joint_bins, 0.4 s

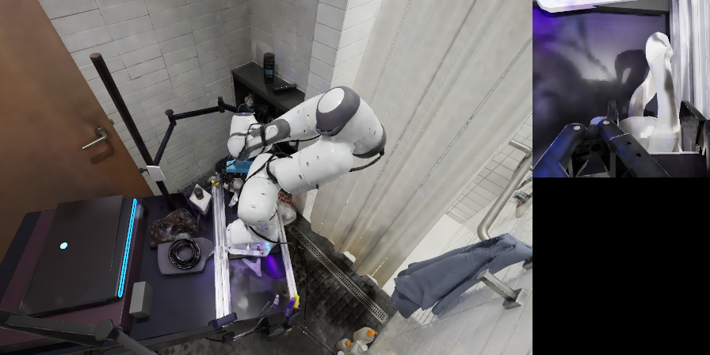R joints -21 47 99 -172 -45 127 40, 88 -205 82, 19 32 -93, 98 -4 19, 61. Camera 53 470 986, -9 -62 -78, -99 15 0

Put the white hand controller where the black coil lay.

137 125 115 129 121 135 130 63
